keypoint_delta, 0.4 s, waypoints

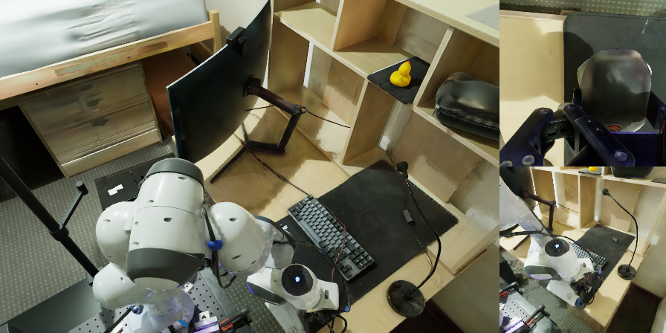R 194 1054 343, 25 96 14, -58 3 81, 62. Camera 1139, 0 75 66, 100 0 0

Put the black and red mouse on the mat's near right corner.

R491561486485498547532493481
